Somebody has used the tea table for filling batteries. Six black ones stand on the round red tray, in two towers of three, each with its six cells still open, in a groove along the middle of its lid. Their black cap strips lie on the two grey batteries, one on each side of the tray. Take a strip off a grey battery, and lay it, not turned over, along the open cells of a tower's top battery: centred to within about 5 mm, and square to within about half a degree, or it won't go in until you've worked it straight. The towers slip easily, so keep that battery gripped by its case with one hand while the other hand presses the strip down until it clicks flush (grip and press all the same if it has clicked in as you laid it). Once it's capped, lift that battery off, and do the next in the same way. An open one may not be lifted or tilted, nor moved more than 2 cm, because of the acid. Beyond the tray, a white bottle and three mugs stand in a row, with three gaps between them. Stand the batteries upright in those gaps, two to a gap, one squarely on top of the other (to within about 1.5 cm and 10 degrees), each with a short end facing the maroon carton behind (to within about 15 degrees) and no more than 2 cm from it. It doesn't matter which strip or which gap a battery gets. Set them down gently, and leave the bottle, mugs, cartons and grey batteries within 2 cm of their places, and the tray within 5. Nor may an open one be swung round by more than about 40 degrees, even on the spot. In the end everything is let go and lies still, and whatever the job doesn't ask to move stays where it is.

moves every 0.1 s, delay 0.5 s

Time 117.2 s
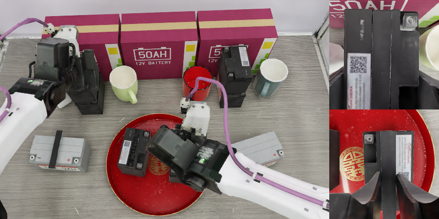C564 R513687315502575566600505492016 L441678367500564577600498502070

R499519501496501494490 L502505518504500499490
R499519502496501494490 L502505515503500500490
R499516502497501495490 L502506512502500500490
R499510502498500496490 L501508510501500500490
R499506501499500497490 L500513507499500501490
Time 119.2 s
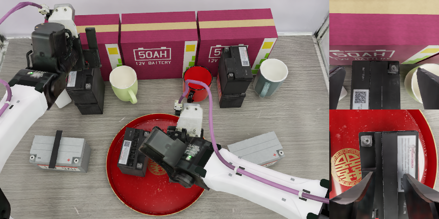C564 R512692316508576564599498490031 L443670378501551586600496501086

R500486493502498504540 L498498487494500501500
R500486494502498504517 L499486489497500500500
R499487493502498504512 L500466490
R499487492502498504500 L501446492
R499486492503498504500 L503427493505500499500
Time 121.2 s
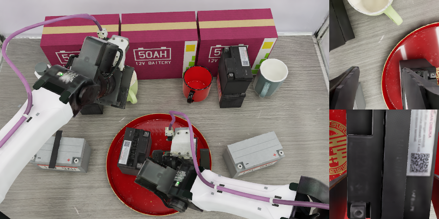C564 R513707306511570570599486498085 L471672343515582555595504468050

R497479506531504509500 L561510456489519503483
R498482505527504507500 L560511456489518502490
R498480506520504507500 L550516461490515502489
R497479506515504506500 L541518466491513502495
R499481505510503505500 L526517478493508500500
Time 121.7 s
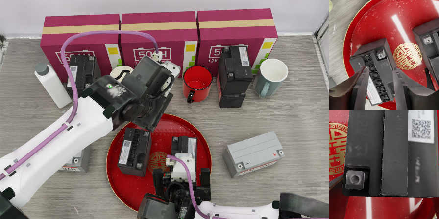C564 R512707304507543590600491497085 L495677329522589541583505444023

R501483504508503503500 L516514487496504499500
R501485503506502502500 L510505493498502498500
R502486502506502501500 L509503494
R502488502505501502468 L508502494
R501490501504501502468 L507502494
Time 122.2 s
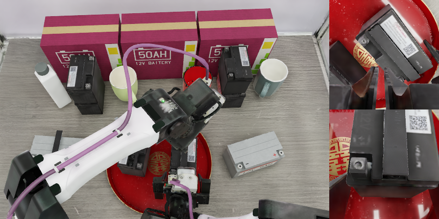C564 R511706305506527596600497494085 L512685317524594526571501429008

R500492500502500502476 L507502494
R499493500501500502483 L506502495
R500493500501500502483 L506501495
R499493500501501502483 L505501495
R499499501 L504502496
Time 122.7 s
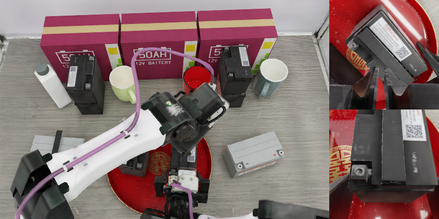C564 R511704306508522597600497493071 L513686316525594525570501429008

R499505501 L502502498
R498505502
R498505502 L499502501
R498505502
R498504502
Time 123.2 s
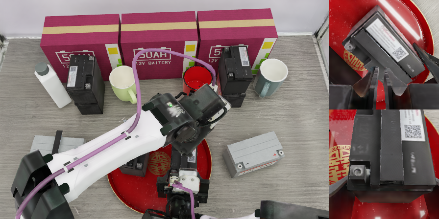C564 R512704305507523597600497493072 L515686315526593524569499428008

R498505502
R498505502
R498504502
R498504502
R499504501
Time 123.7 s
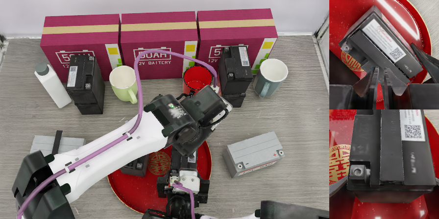C564 R512704305507523597600497493072 L515687315526594524569499428008

R499504501
R498504500
R498504499
R498504499
R498504499 L500504500
R498504499 L501507500499500501500
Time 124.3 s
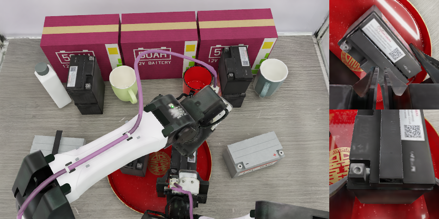C564 R511704306508520598600499492071 L515687315526594524569499428008

R498504499 L501511500498500502500
R498504499 L502512501
R498504499 L503511501498500501500
R498504499 L503508500498500501500
R498504499 L503507500
R498504499 L503506500
R498504499 L503502501
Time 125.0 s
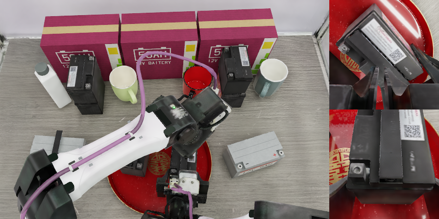C564 R511704306508519598600499492071 L514691315524595522569499428008

R499504499 L503501500
R499503499 L501505499499500501500
R499503499 L499509498498500502500
R500509497496498499490 L495517496496500505500
R501515495494496497490 L491523494495499507500
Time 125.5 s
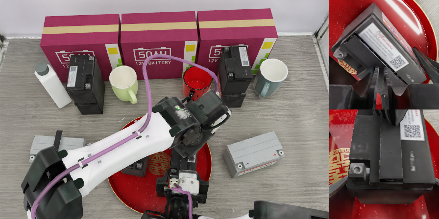C564 R511704306508519598600499492071 L514693314522595520569499428008

R503526491488494494490 L478544486490500515500
R506537487483492492490 L466563478485500523500
R509547482479491489490 L454574471481500528500
R512557478474489487490 L441589463477500535500
R514563474471489485490 L434595458475500539500
R517569471468488484490 L427599453473500542500
R517568471468488484490 L427598453473500542500
R515565472469488485490 L427598453473500541500
R515565471469488485490 L428597453473500540500
R515565472469488485490 L428597453473500540500
R512555477474490488490 L442582462478500533500
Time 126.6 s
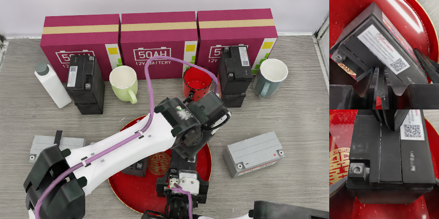C564 R511704306508519598600499492071 L514695314521596520569500428008

R508544482479491490490 L456568471483500525500
R505534487484493493490 L469550479487500518500
R503525491488494494490 L482533487492500511500
R501513495494497497490 L492514494496500505500
R499501500499499500490 L502500499500500499500
L500501498
R499502499 L500503498
R499502499 L499503499
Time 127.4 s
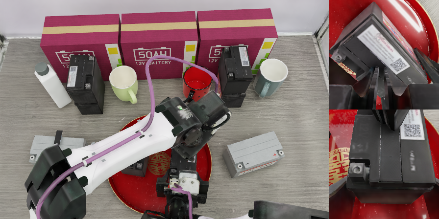C564 R511704306508520598600499492071 L514695314520596519569500428008

R499502499 L499503499
R499502499 L499503499
R499502499 L500503498
R499502499 L500503498
R499502499 L500503498
R499502499 L499503499
R499502499 L499503499
R499502499 L499503499
R499502499 L500503498
R499502499 L500503498
R499502499 L505491503502500496500
R499502499 L510479508504499492500
R499495499 L513471510506499490500
R499489499 L517462511508499487500
R499489499499499500516 L518461511508499487500
R499490499499499500516 L518460511508500487500
R499490499500499499515 L504461510509498488500
R503486501503500498500 L492463508509496489500
R506484502505501496500 L466465507511490489505
R506484502505501496500 L445469509512485491505
R506484502505501497500 L426472513514480491508
R506486502505502497500 L419472518517477491505
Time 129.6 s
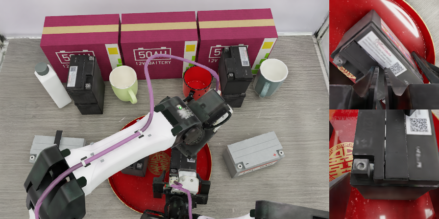C564 R509706305506525597600502494085 L517693316525594522570499428008

R507490505501502497500 L417474519519476491508
R507494508496502498500 L416476518520476491505
R507498513488501498500 L416478518519476492508
R506500518480501499500 L415479517519477493505
R504503519475499500500 L414480516518477494508
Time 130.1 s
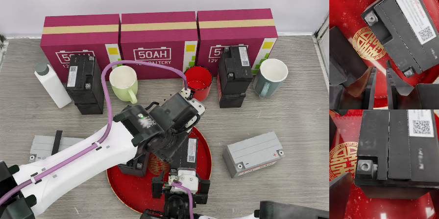C564 R509704305505525597600501495086 L495688314526591533580500440015

R502507516472497500500 L414482515518478495505
R501512508475496498500 L416485513517481496507
R500515502478495498500 L420487511516483497500
R499515497484495497500 L438494509514489498505
R500513495488496497500 L453499508512493499500
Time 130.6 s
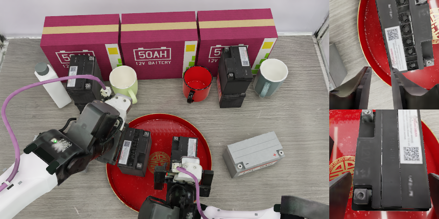C564 R511699311509533594599503490086 L461684316518581555595501468025

R500510496492497498500 L476505508509500500500
R499507497495498499500 L490506508507503500500
R499506498496499500500 L500500509507504500500
R499506499496500500500 L502494509507504500500
R500505499497500500468 L500490509507503500500
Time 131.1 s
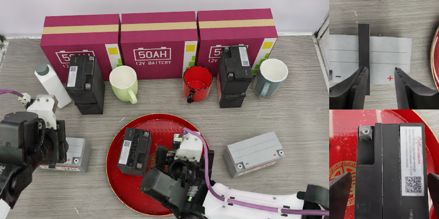C564 R512700315507551586600500491086 L429684317501572569600500498034

R500504500498500500468 L499489508507502501500
R500504500499500500476 L499491507506502501500
R499504499499500500483 L498491506505501501500
R499504499499500500483 L499492505504501501500
R499503500499500500483 L499494503503501501500
